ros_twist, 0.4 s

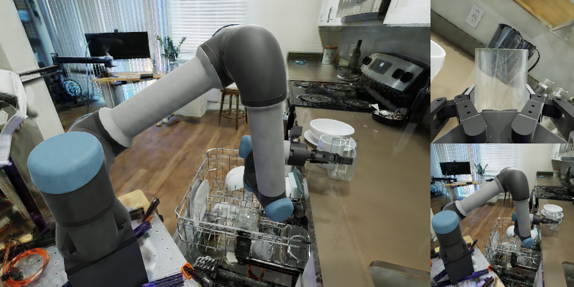R 632 -235 96, 62 -78 0, -65 -52 56, 68. Camera 32 -425 435, 51 71 -49, 81 -58 1

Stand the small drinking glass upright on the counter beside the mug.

twist: {linear: {x: 0.000, y: -0.001, z: -0.059}, angular: {x: 0.67, y: -0.84, z: -0.01}}
gripper: {position: 0.028}
